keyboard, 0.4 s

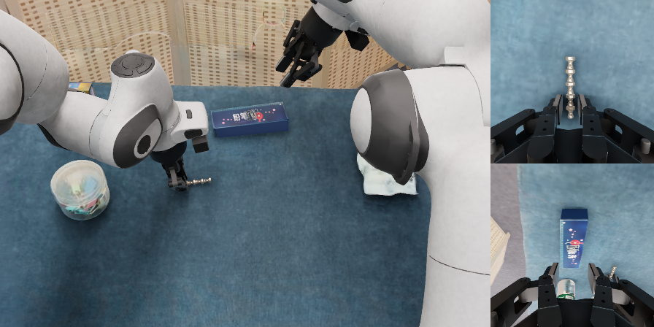R 82 806 821, -49 87 -9, 17 0 -99, 38. L -130 938 649, 14 99 2, 17 0 -98, 21. Camera 961, 0 81 59, 100 0 0

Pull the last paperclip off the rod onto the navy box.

L> r39 z11
